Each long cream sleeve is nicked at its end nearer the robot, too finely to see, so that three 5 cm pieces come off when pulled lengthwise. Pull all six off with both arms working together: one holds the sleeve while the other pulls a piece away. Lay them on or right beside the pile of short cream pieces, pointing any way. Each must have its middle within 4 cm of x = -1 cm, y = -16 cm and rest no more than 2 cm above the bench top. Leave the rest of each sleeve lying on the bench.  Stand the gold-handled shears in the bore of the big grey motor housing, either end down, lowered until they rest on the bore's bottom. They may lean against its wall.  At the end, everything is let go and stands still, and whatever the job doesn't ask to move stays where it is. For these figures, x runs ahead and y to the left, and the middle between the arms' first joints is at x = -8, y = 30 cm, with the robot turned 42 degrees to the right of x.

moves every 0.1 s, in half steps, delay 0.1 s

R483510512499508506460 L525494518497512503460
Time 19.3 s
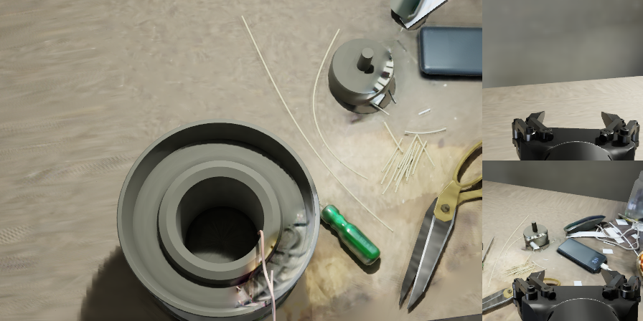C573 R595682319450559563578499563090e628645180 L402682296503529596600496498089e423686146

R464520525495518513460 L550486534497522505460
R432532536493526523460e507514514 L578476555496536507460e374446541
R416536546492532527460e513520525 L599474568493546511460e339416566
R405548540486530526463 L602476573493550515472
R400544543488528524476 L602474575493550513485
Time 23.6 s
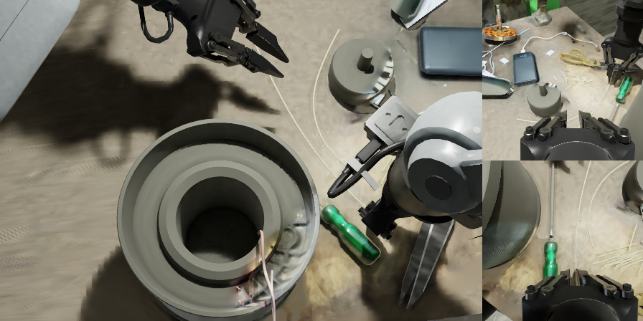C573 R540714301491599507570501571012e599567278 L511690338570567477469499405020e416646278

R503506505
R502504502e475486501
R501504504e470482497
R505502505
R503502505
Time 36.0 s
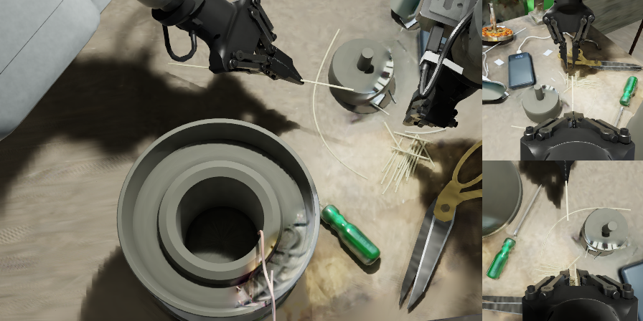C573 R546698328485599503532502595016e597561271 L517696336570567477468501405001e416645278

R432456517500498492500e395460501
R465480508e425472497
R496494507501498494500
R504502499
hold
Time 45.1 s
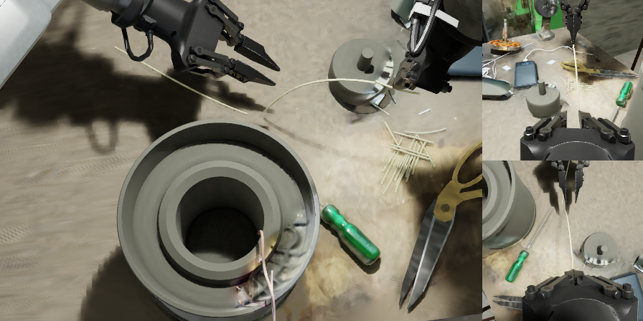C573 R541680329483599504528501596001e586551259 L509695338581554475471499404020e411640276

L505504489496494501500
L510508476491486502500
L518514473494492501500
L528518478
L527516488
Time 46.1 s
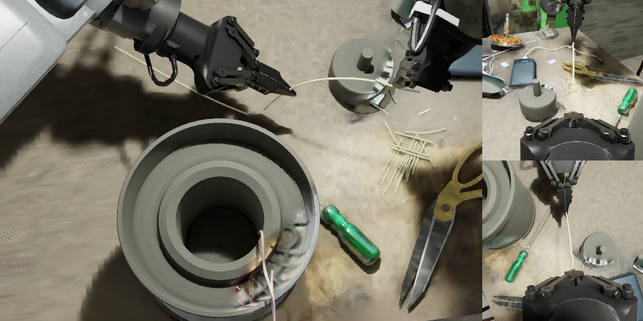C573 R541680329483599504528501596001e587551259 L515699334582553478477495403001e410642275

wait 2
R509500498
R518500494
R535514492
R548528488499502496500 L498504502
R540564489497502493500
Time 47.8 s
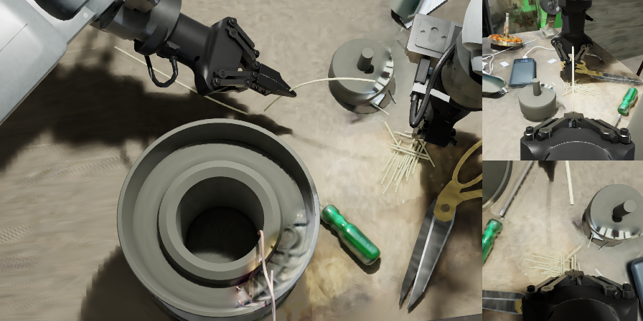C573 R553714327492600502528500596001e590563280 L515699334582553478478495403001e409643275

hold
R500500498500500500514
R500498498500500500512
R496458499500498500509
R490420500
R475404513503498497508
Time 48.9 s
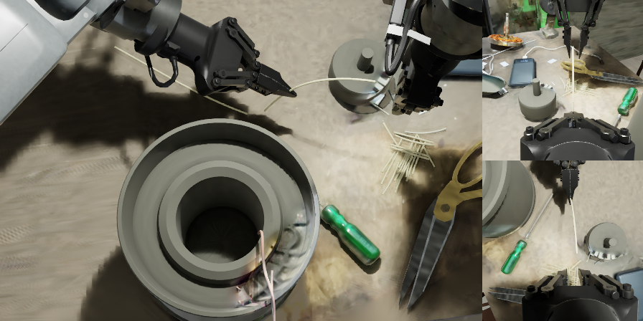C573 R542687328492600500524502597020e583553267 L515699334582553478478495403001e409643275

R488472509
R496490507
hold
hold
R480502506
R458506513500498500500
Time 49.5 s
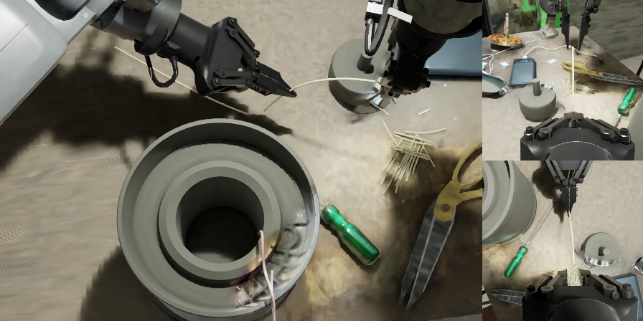C573 R538682330494600501523501597020e576550264 L515699334582553478478495403001e409643275

R458508513
R469508511
R484504507500498498480e472498506
R493502505500498498480e475496501
R500500502500500498489
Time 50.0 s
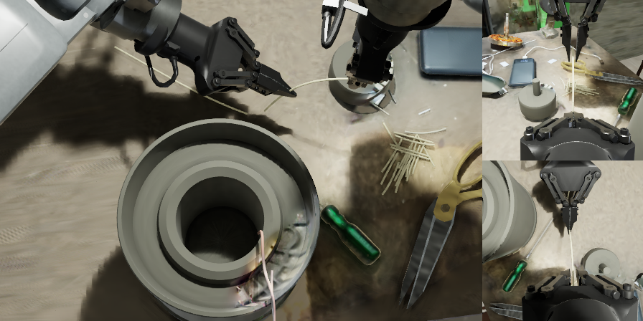C573 R530683332494600501521501598007e570551268 L515699334582553478478495403001e410643275

hold
R511496498
R519490496
R541500491501500504500
R556512486502500509500
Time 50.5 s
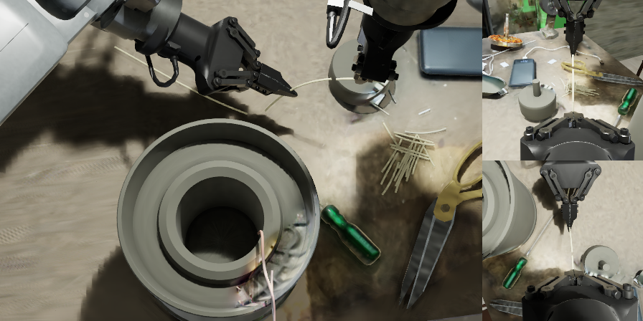C573 R532683331494600501521500598001e572551267 L516699334582553478477495403001e410643275

R565550476501502513500
R564578473502502519500
R564594463501502521500e632556516
R561594465501504521500e647574513
R534588467499504520500
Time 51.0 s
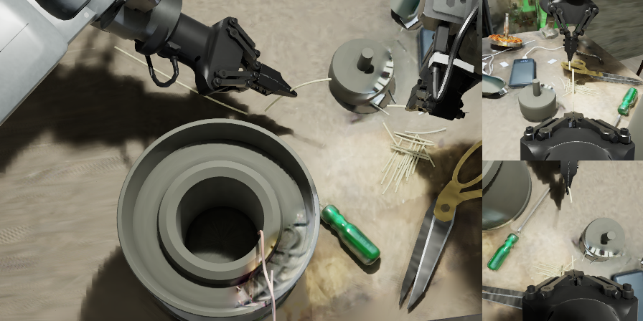C573 R549698328482598506520498598001e592557267 L516699334582553478477495403001e410643275

R522580476499504514500
R512562482497500505500e565560521
R505546487e560558518
R490522498
R496508501
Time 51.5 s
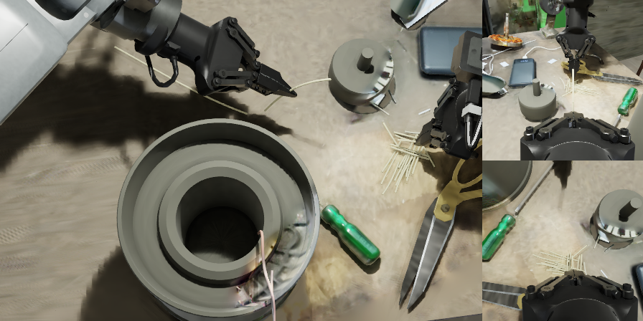C573 R553713324474597505521500598001e611571271 L515699334582553478477495403001e410643275

hold
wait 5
R500498500500500500514
R500496500500500500512
R489452504498500498509e510490474
R478410505497500493500e495470460
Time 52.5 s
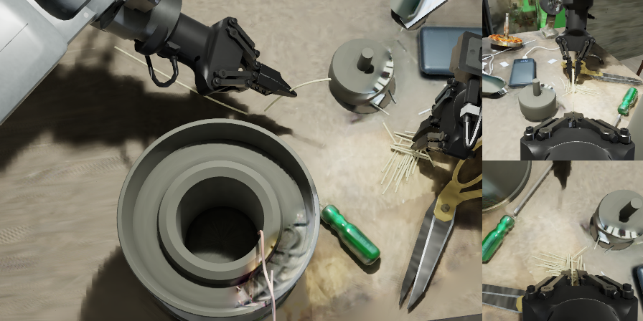C573 R553712324475597504521501598011e610571272 L515699334582553478477495403001e410643275

R440400527500498490508
R420414535498498481508
R408428532495496476506e346430539
R407434532494494474500e323432531
R432448530496494474500
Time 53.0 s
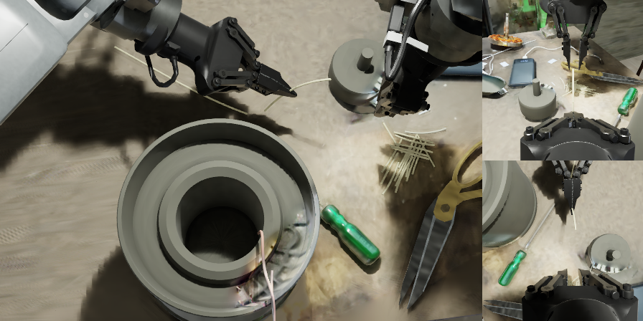C573 R537691329487599499523504597019e593560272 L515699334582553478477495403001e410643275

R443460524498494481500
R469480511498498489500e425482497
R487494505e459488493
R504500501
hold
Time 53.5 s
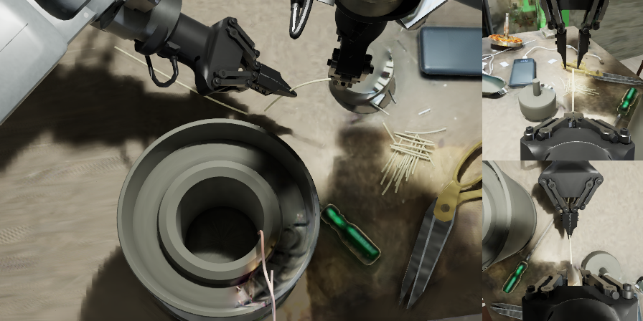C573 R527684333499600497521503598020e571554275 L515699334582553478477495403001e410643275

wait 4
R481514502
R462526506
R462528504e442502513
R470522504e441498505
R490512506502498498480
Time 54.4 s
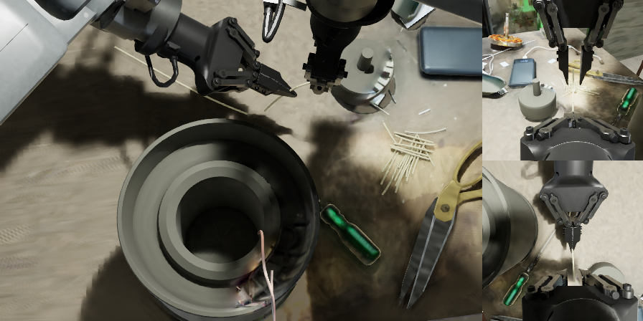C573 R521688333498600497521504598020e565555277 L515699334582553478477495403001e410643275

R497508503502498500480
R500504500500500500489e486498497
Re486498497
R511492498
R517482498
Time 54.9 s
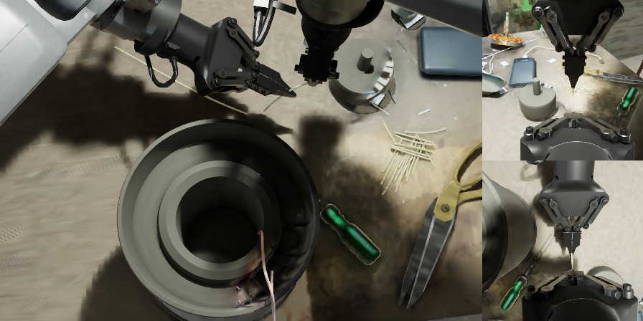C573 R520689334498600497520503598001e561554277 L515699334582553478478495403001e410642275

R543488491501502504500 Le502488502
R565500486504502509499 Le502486502
R586532474505502515499 L492502508508504510500
R593558468505502522500 L489506514516506518500
R600574459502504525500 L482508525524510528500
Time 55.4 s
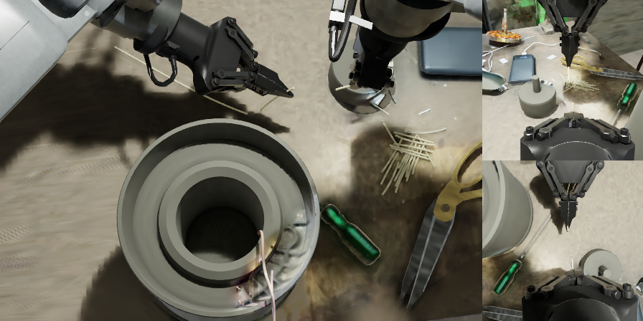C573 R534691332490599502519500598001e575554272 L514700335579558479476497403001e410639276

R597574461502504525499 L475514529531514536500
R575574466502504519499e643566492 L476512532532514538500
R556574472501504515499e631578499 L475514529532514538500
R517560481499502514499 L475516527532514538500e518458510
R501546488498502508500 L473516527532514538500e519466508
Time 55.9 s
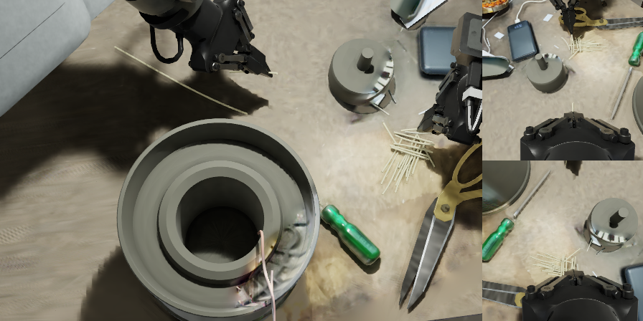C573 R554709326475597506520499598001e605566270 L507704343553584492463514408001e415626279

R497526495e537538510 L478518526531514536500
R497510495e541536499 L480520524530514538500
R490500498 L482532514529514535500
R494498501 L488540508525514532500
Re521520497 L492540498517510524500e515508507
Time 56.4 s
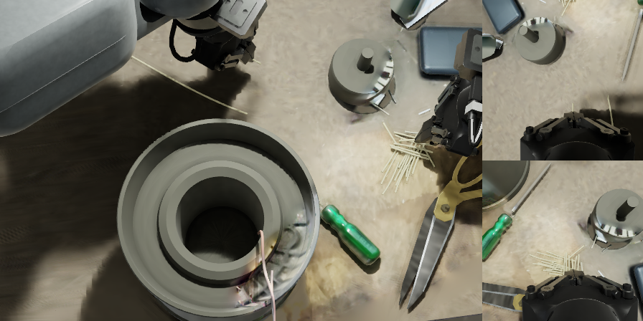C573 R554714325473596505521500598001e613573271 L501710351523596514447525419001e420618281

Re526522496 L499530494511506515500e507520506
R494498501 L502518492
L501508494
L498504498
L498504498
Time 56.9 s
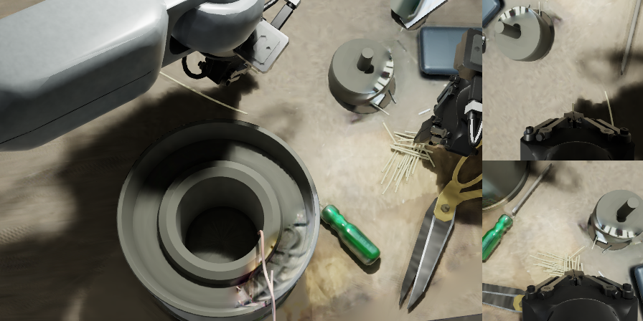C573 R553713325473596505520500598001e615575271 L501714351515597521442525423001e423620282

L498504498
hold
hold
hold
hold
R500498500500500500514 L500498500500500500514
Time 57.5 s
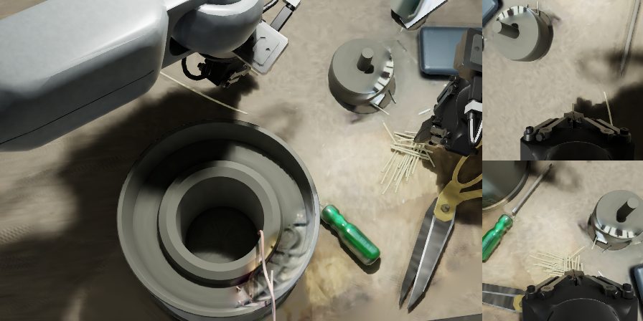C573 R553713325473596505520500598001e616575271 L501715351514597520442525423001e422619282

R500496500500500500511 L500496500500500500512
R508474483490474500509 L492450498500500498509
R516452465481448502500 L486406497501498496500
R525458479486440507540e526524494 L458392503509494490500e429480461
R523476481489440512540e547552500 L435408495512492484500e400500442
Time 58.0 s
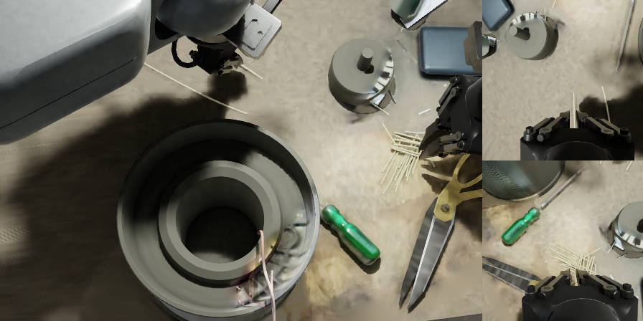C573 R555708319472595489494510599017e615574270 L498703350516596522443527422012e417615279

R509492479492442519529 L417426487511488478500
R511500478492442519511 L419428486513490478500
R514504474492440519500e527560525 L415428485513490478500
R516506475492440517500e522560528 L417428487513490478500
R510506474491442521500 L430442490510490482500
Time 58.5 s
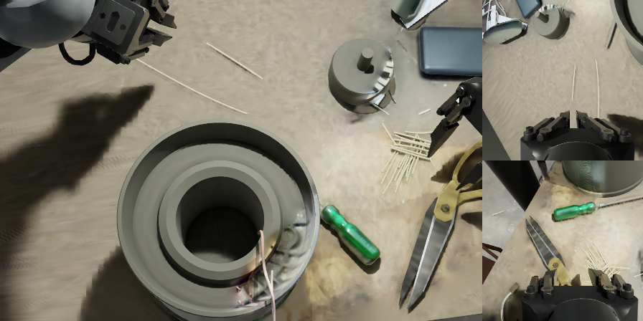C573 R559705312472589465439512579052e622585274 L476684348531589534458545421012e393615260

R514508474492440519500 L446456492507492485500
R513508480493452515500 L475478494504498493500e477516468
R508506483493464511500 L490492498e492512490
R506504491497482503500 L505502497
R502502498
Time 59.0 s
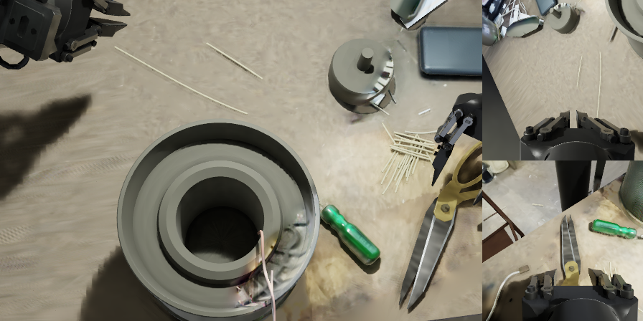C573 R562706306479583449411505545052e621592281 L467676347536584540465552422012e384618249

hold
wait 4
R497522495500498500500
R494540492
R493540486
R493532486
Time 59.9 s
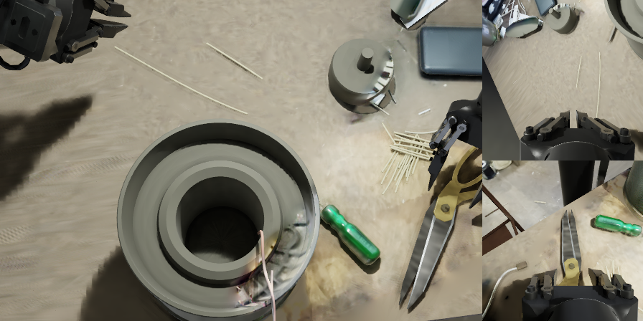C573 R561711306481584449410506543052e620594283 L468676347536584539465552422012e384618249

R494522490498498502495
R495516493498498502495
R498510498500500500460e506514501
R500504500500500500460e509512496
R498500500500500502463
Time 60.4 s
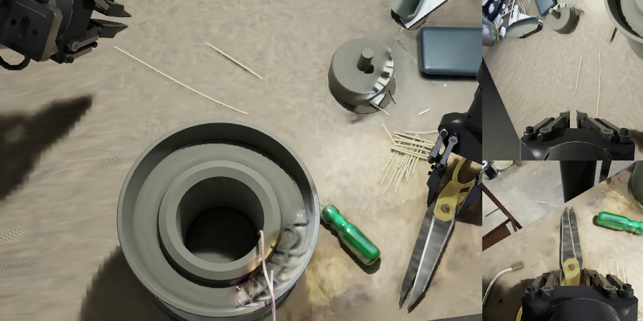C573 R561715304481583448410506543034e620596285 L468676347536584539465552422012e384618249

R498500500500500502471
R498500500500500502471
R498500500500500500471
hold
R488474508502500500490
R480448516
R458422542523488499490
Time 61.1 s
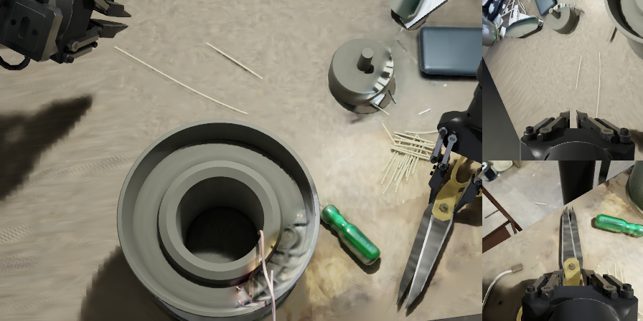C573 R559712304480583448410506543030e620595284 L468676347536584539465552422012e384618249

R441408562541478499490
R423398569551472501490
R425402569553470500490
R422404562557466503490
R419406559561464504490
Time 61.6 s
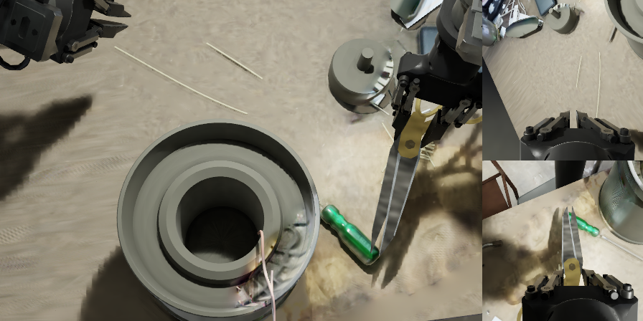C573 R544691319488597479403493524030e618584278 L468676347536584539465552422012e384618249

R418408547558460507490
R417412539557456511490
R419418531556454515490e540530478
R421422523554452516490e547548484
R421428513549452519490
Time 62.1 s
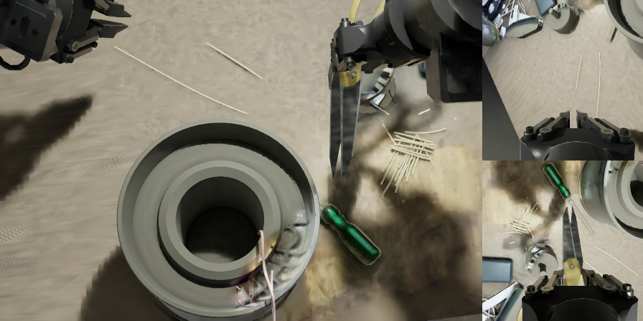C573 R524670331479595524403484480030e621583271 L468676347536584539465552422012e384618249

R426430510547452519490
R429430504547450519490
R430430500545450518490
R432432493543448520490
R435432489541446520490
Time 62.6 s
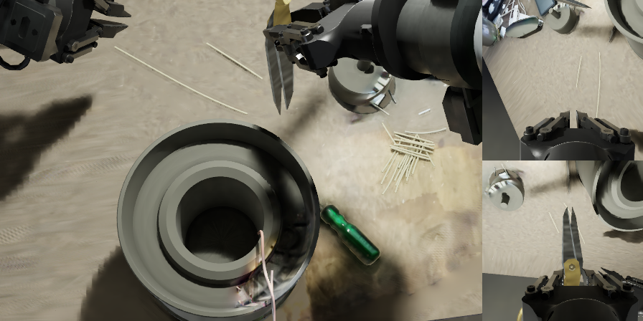C573 R506653333449574544427490433030e632598269 L468676347536584539465552422012e384618249

R442432474533444516490
R447430463530442513490
R458436449523440509490
R466446435516438504490e492474500
R477466421510436494490e478442507
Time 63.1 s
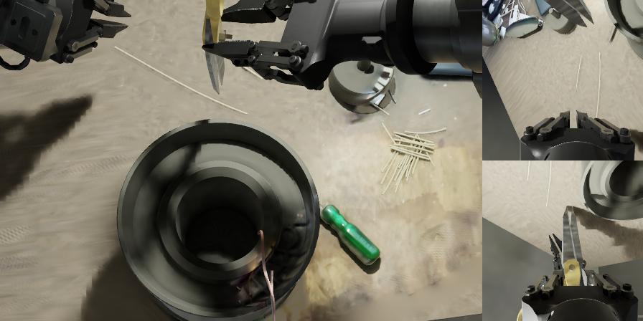C573 R492639321421557523476505403031e635607269 L468676347536584539465552422012e384618249

R487484415506436485490
R491500406499436479490
R492512402498436475490
R494514421499448479490
R493512439498462483490e437430525
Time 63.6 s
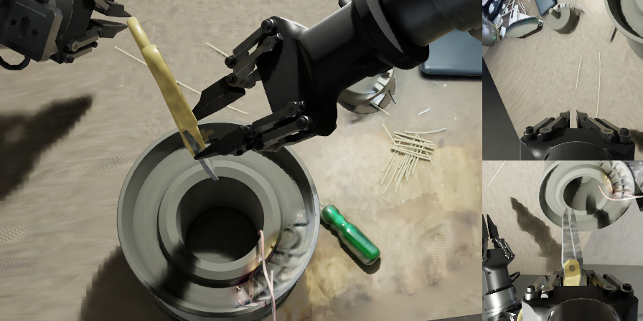C573 R490638295430568477534503406031e625591275 L468676347536584539465552422012e384618249

R495506470500480490490e461456510
R495500495503494497490
R497494503
R498494502
R500496502
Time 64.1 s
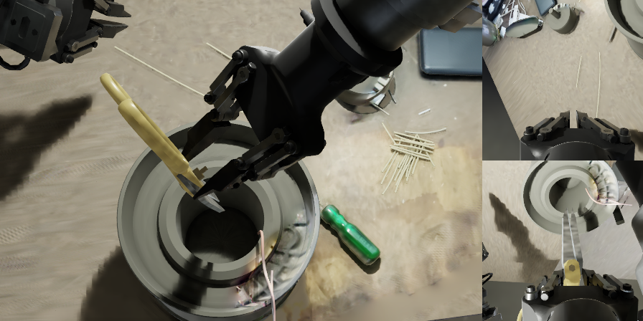C573 R489639290438571468546500411031e618584277 L468676347536584539465552422012e384618249

R500496502
R500496502
R500496502
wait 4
R498522500500500498490
R498542500501500496490
R499576496502500492490
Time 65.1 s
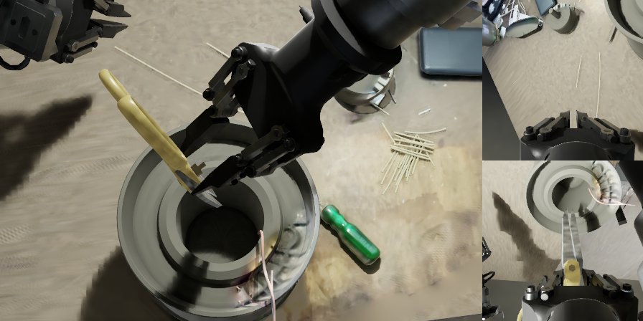C573 R489640290438572469546502411031e618584278 L468676347536584539465552422012e384618249

R499594494502500490490
R500602490504500484490
R498602489504500482490
R498600489507498479490
R500598490510498476490
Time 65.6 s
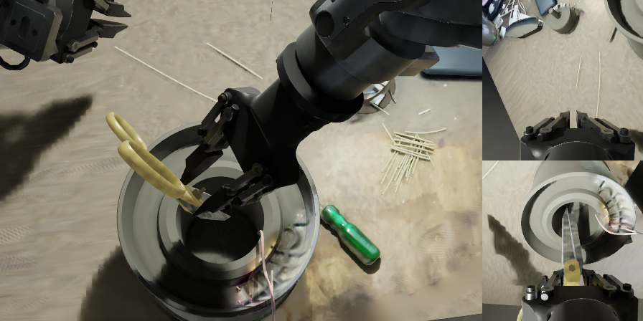C573 R488662291445579473545502411031e613583283 L468676347536584539465552422012e384618249

R500582490506498481490
R501570488503498486490
R502552492502500492490
R504538493
R505520495
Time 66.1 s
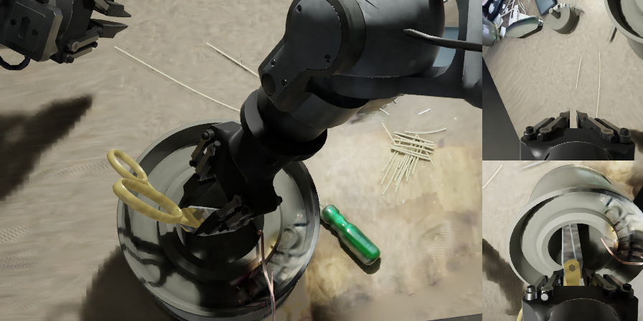C573 R487678290454586478546501411031e604580288 L468676347536584539465552422012e384618249

R503510495e494492499
R503506495e495492497
R503504497
R501504496
R501504496
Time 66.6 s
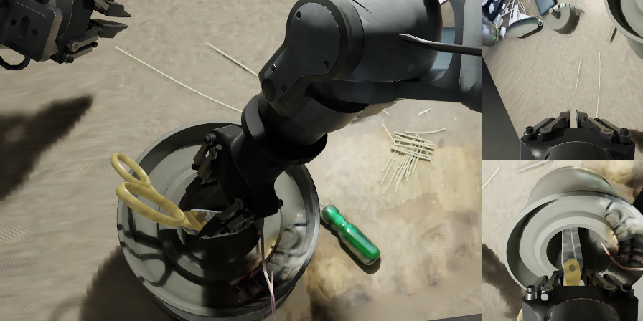C573 R487680290455586477546501411031e604580288 L468676347536584539465552422012e384618249

R501504496
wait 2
R500504500
R500506500
R500506500
R500506500
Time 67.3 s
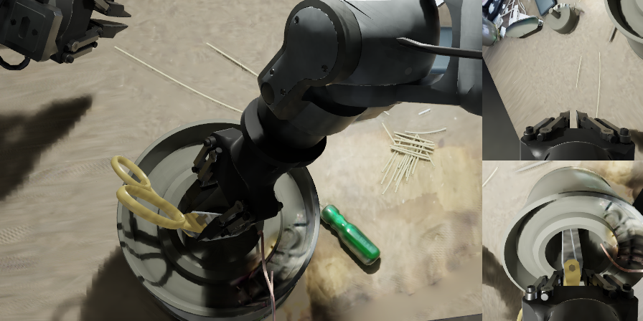C573 R488681290455586477546500411031e603580289 L468676347536584539465552422012e384618249

R500508500
R500508500
R500508500
R500508500
R502508500
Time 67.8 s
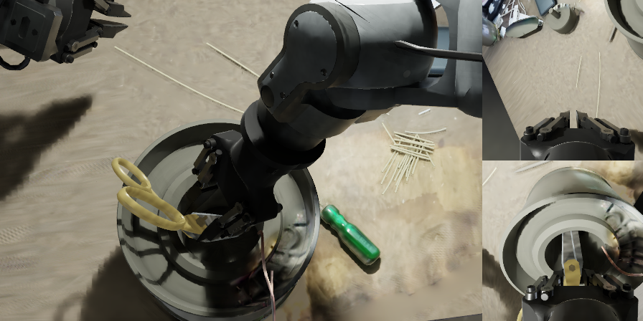C573 R487682290455586477546500411031e603581289 L468676347536584539465552422012e384618249

R502510500
R500500500
R500500500
hold
hold
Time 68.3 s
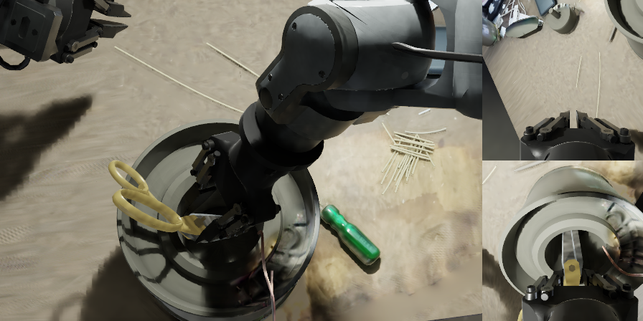C573 R487682289455586477546501411031e603581290 L468676347536584539465552422012e384618249

hold
R500500500500500502514
R500500502500500502512
R511482507500500500510
R520466511
R526438520
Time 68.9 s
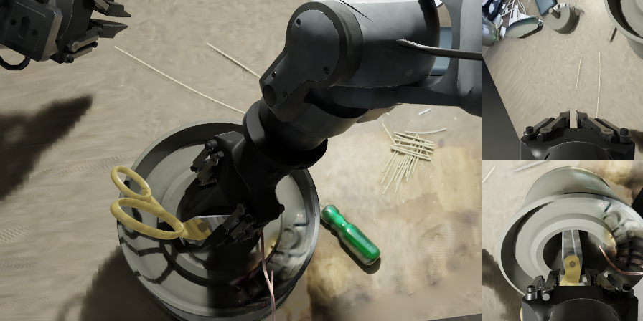C573 R488680289455586476547500412041e604580288 L468676347536584539465552422012e384618249

R532420524
R529410527
R527410527
R522426521
R516442518
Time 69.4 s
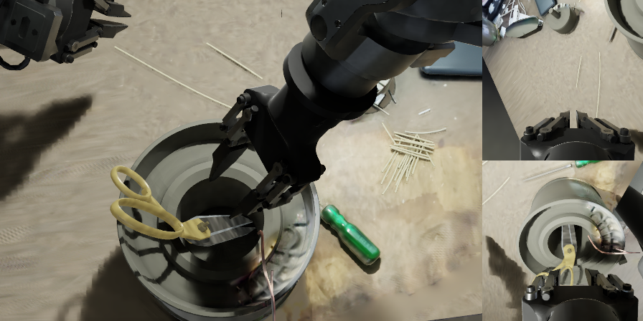C573 R496661293455586476547499411041e611578279 L468676347536584539465552422012e384618249

R510470510e504488481
R502488509e501490488
hold
hold
hold
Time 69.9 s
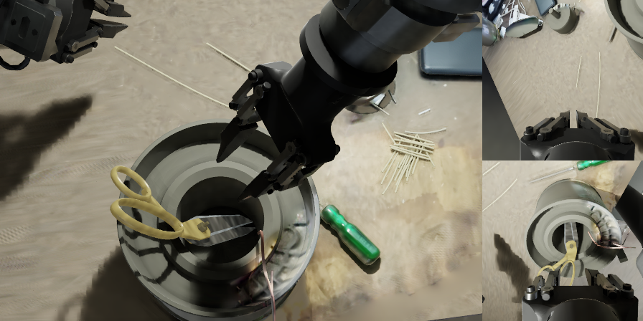C573 R497655295455586477546501411041e613576276 L468676347536584539465552422012e384618249

hold
hold
hold
hold
hold
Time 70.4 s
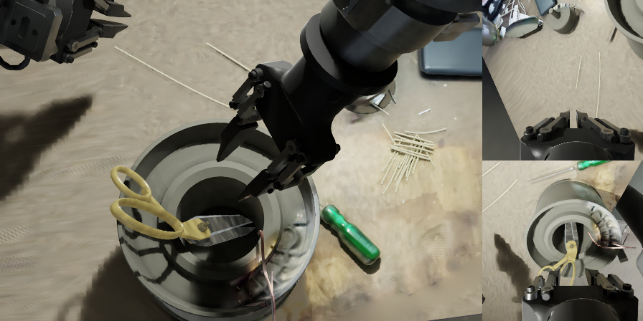C573 R497655295455586477546501411041e613576276 L468676347536584539465552422012e384618249

hold
hold
hold
hold
hold
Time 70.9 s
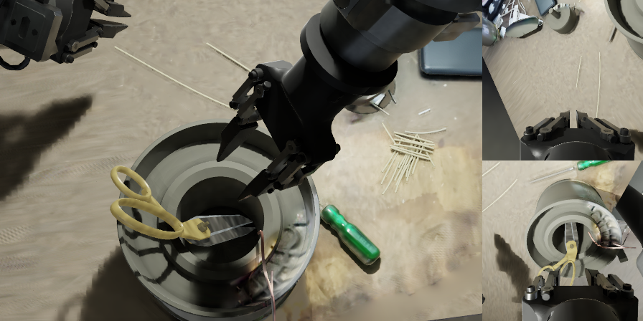C573 R497655295455586477546501411041e613576276 L468676347536584539465552422012e384618249

done
